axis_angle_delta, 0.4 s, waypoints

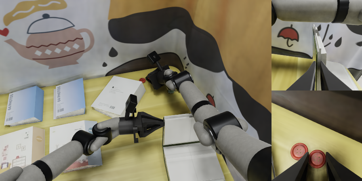R 693 -142 16, 67 36 -65, 48 -88 0, 26. L 395 -97 132, -16 -99 4, -94 16 30, 7. Camera 31 66 791, 61 -13 -78, -21 -98 0

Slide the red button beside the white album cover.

right position: -0.1 -0.3 -0.3; rotation: -0.40 0.70 -0.59 0.8; gripper: 1.2
left position: 0.0 0.0 0.0; rotation: 0.17 -0.97 0.18 0.8; gripper: 0.3
